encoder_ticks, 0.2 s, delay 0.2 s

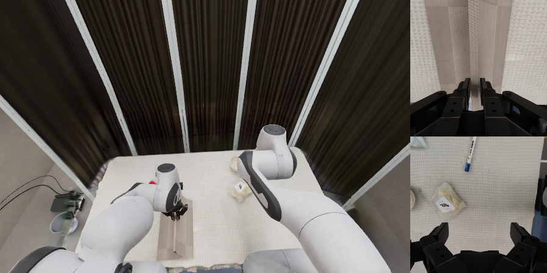R joints -1 -40 -1 -153 0 112 45, 332 -257 319, 0 0 -100, -100 2 0, 85. L joints -3 -24 -21 -164 -15 130 -56, 271 135 155, -20 2 -98, 0 -100 -2, 14. Camera -109 -19 1086, 70 -2 -71, -6 -100 -4
2040,1590,2042,311,2043,3322,2562,85,2015,1774,1813,180,1882,3522,1415,14

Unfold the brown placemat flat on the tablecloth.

2040,1590,2042,311,2043,3322,2562,85,2071,1709,1878,151,1921,3488,1514,0
